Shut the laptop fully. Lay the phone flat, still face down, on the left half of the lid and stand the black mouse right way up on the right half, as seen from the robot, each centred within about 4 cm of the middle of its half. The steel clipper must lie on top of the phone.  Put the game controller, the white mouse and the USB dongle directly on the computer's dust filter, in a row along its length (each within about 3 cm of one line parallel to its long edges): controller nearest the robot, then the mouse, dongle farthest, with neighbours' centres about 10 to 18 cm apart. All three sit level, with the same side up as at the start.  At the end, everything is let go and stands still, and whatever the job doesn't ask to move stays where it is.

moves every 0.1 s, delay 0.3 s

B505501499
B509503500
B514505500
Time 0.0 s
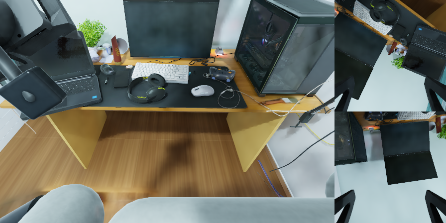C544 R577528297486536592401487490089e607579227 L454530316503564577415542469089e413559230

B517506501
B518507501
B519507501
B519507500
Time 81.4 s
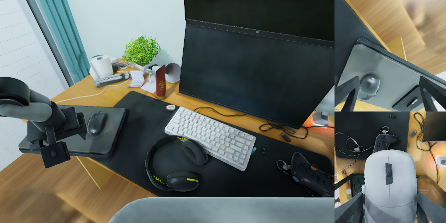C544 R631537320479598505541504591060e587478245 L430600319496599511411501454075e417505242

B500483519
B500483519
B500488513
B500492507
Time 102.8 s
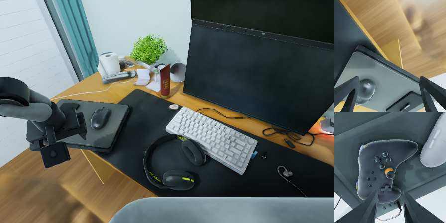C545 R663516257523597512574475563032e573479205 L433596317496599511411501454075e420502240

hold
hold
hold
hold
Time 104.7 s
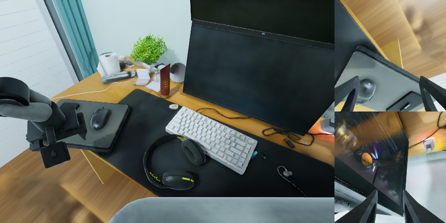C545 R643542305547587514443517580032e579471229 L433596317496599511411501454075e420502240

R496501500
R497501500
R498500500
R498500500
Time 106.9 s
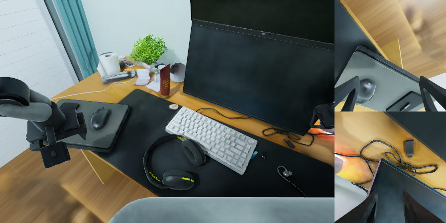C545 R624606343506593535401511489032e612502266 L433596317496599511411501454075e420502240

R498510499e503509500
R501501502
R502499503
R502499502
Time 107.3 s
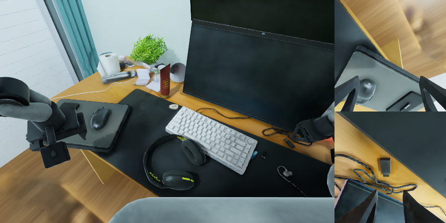C545 R617619342492594534403501475032e617513268 L433596317496599511411501454075e420502240

R502499502
R503500502
R502500502
hold
hold
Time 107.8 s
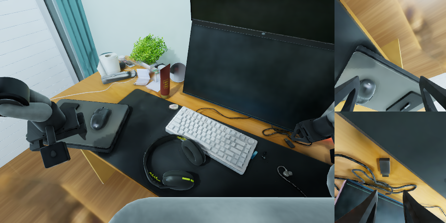C545 R617619342492594534403501475032e617513268 L433596317496599511411501454075e420502240

hold
R502506501
R503511503502499501500
R504514501
R502515498
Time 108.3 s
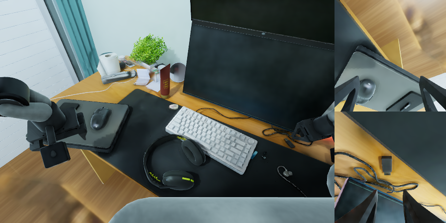C545 R618619343492593535403502475032e617514268 L433596317496599511411501454075e420502240

R500513500
R500509499e505512496
R501510498e505512496
R502510498
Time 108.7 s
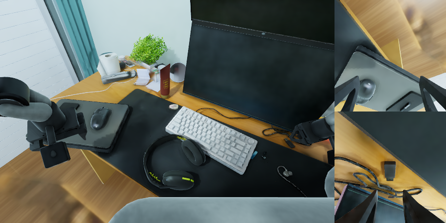C545 R619623344491592537403501474032e618518268 L433596317496599511411501454075e420502240

R503509500
R502511496
R502510496
R503508498
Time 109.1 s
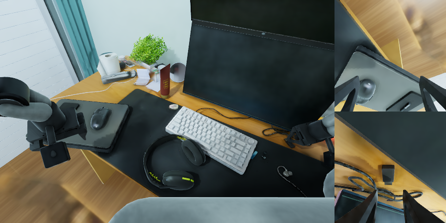C545 R618626345490592538404500473032e620522267 L433596317496599511411501454075e420502240

R504507499
R504506498
R503507498e503509496
R503506499e503509496
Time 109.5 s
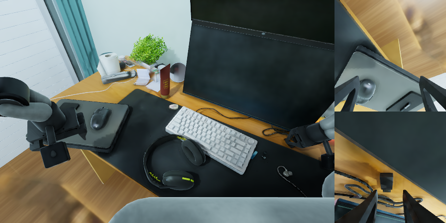C545 R618629344489592537404500473032e620525267 L433596317496599511411501454075e420502240

R503506498
R503507497
R503506498
R503507498
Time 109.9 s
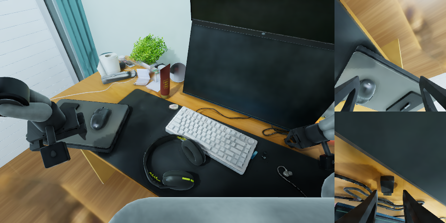C545 R618630344489592538404500473032e621527267 L433596317496599511411501454075e420502240

R503505497499501499468
R504503498499501499469
R504502498499501499482
R504503497499501499487
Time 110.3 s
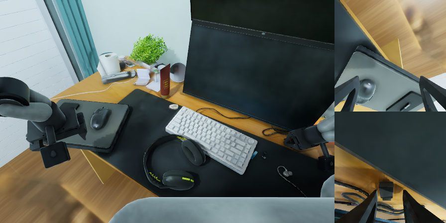C545 R618632344489592538404500473025e621529267 L433596317496599511411501454075e420502240

R502503497499501499486
R502502497499501499487
R502498498
R500494498
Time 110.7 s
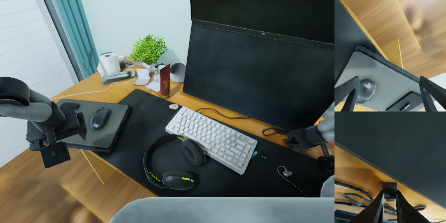C545 R618632345490592538404500474015e621529266 L433596317496599511411501454075e420502240

R500495499
R498496501
hold
hold
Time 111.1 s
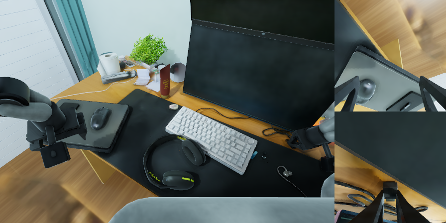C545 R619631344491592537403501475015e621528266 L433596317496599511411501454075e420502240

R498501499
R498501499
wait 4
R500485500
R500470500
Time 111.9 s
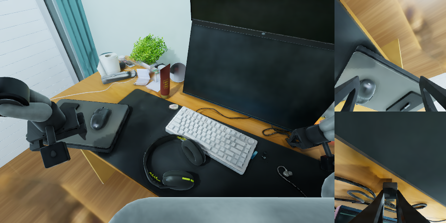C545 R619631344491592537403501474015e621526266 L433596317496599511411501454075e420502240

R506453502501506500490
R511444504502511499490
R517444500502515499490
R520445500502517498490
R521447497502519498490
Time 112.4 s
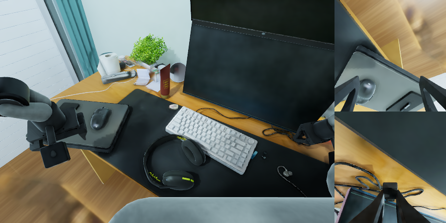C545 R620620342493593536402500481015e619517265 L433596317496599511411501454075e420502240

R520447497502519498490
R520448495501519498490
R521447496501518498490e485474483
R522447495501519498490e485476484
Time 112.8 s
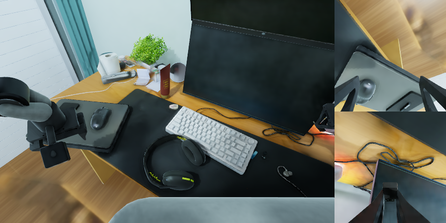C545 R627600341503592538400500506015e613501260 L433596317496599511411501454075e420502240

R524447495502520498490
R523447495502520498490
R524448494501519498490
R523448494501519498490
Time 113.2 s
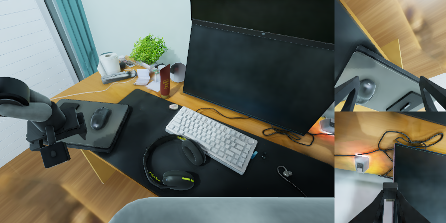C545 R633581338513593536405501532015e607490255 L433596317496599511411501454075e420502240

R522446496502519497490
R522446495501519497490
R522446494501519498490
R515466497501512498490
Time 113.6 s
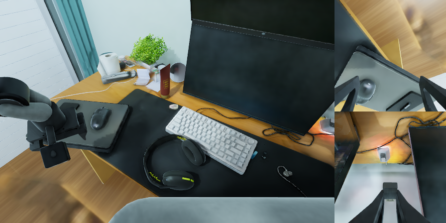C545 R641562335523592530418502557015e600483252 L433596317496599511411501454075e420502240

R507489499500504498490
R501502501
hold
hold
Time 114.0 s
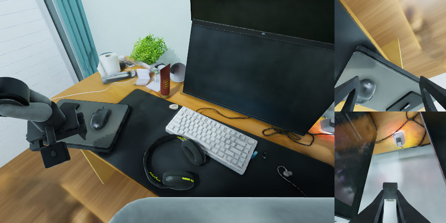C545 R648545333532591526431503573015e593478253 L433596317496599511411501454075e420502240

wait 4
R503498501e501501499
R510494502501502498490e505504499
R520488504502505497490e511507500
R529482505502508496490e515511501
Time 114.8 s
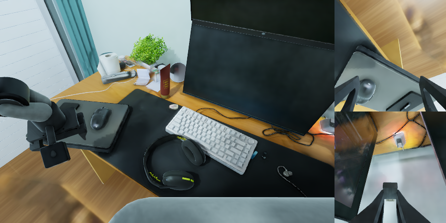C545 R648546334532591526431503572015e594478254 L433596317496599511411501454075e420502240

R535478505503511496490e519515502
R540480500503513497490e522519502
R543483493503515499490e524522503
R544485488503516501490e524525503
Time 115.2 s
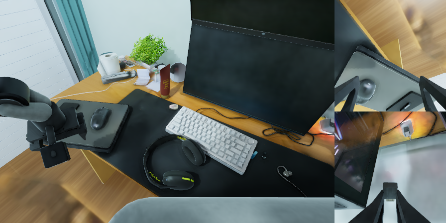C545 R657539335539589524438506578015e598481254 L433596317496599511411501454076e420502240

R543490481502517503490e523526504
R541498475502518504490e522527504
R538506470501517506490e520527503
R532510469501516507490e518527504
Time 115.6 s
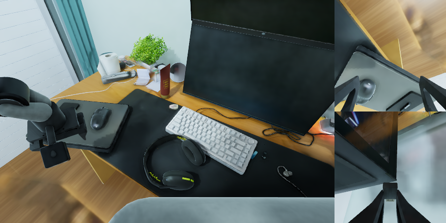C545 R675530332546587518457504590015e606489255 L433596317496599511411501454076e420502240

R526511468501514507490e514523503
R519516472500511508490e511521503
R513511479500508506490e508516504
R508509487500505504490e505510502
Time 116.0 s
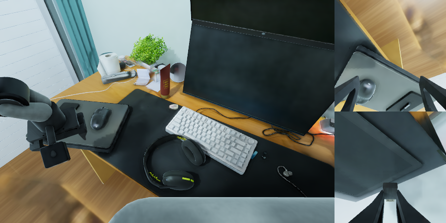C545 R690532319544590507480502598015e614499256 L433596317496599511411501454076e420502240

R502507495500502502490e502505500
R500502499
hold
hold
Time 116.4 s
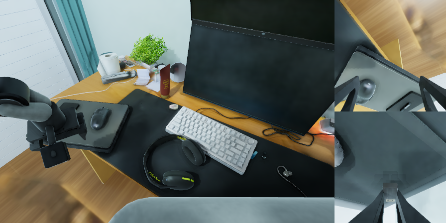C545 R695535312538593503490501599015e617505257 L433596317496599511411501454076e420502240

hold
hold
R501505500
R500508501
R500509501
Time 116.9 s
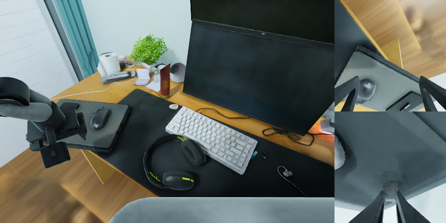C545 R695535312538593502490501600015e617505257 L433596317496599511411501454076e420502240

R500507501
R500503500501500500522
R500501499500500500522
R500501500500500500519
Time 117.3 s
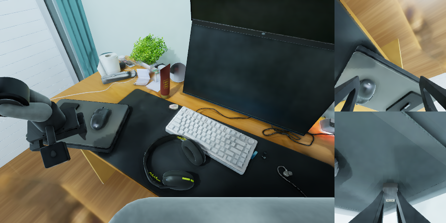C545 R695539312537593502490501600015e617504256 L433596317496599511411501454076e420502240

hold
hold
hold
hold
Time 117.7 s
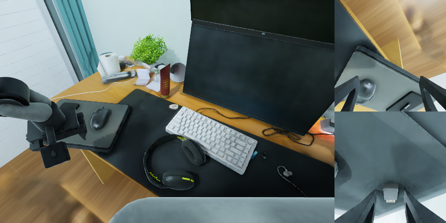C545 R695539312537593503490501600035e616503256 L433596317496599511411501454076e420502240

R498490498500500499500
R496480496500500497500
R491468493501500494500
R486458491502500492500
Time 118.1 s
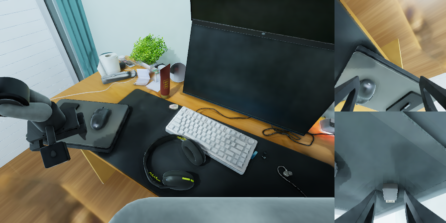C545 R695539312537593503490501600035e616502255 L433596317496599511411501454076e420502240

R490468494502499494500
R497482498502500497500
hold
R501504499
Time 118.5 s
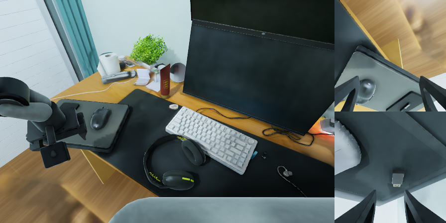C545 R691529309544590502490502599035e611494250 L433596317496599511411501454076e420502240

R501503499
R500503500
R500502500
hold
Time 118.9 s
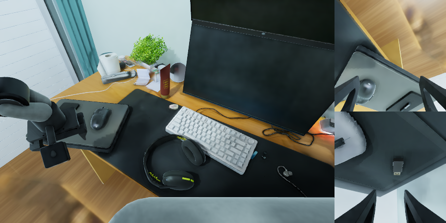C545 R691525309546589504490501600035e610492248 L433596317496599511411501454076e420502240

hold
hold
hold
hold
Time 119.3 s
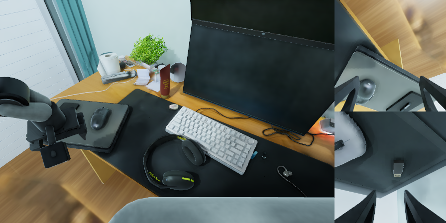C545 R691526308545589503490501600035e610492248 L433596317496599511411501454076e420502240

hold
hold
hold
hold
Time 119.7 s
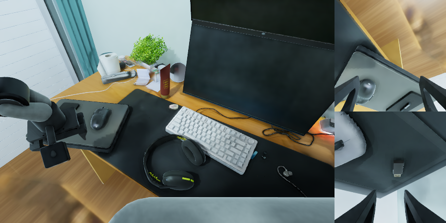C545 R691526308545589503490501600035e610492249 L433596317496599511411501454076e420502240

hold
hold
hold
hold
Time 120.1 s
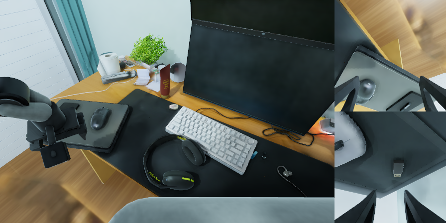C545 R691526308545589503490501600035e610492249 L433596317496599511411501454076e420502240

hold
hold
hold
hold
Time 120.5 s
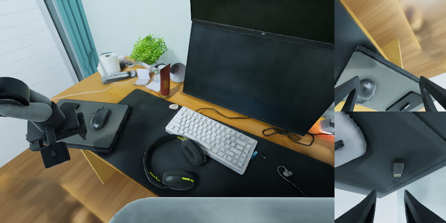C545 R691526308545589503491501600035e610492249 L433596317496599511411501454076e420502240

done
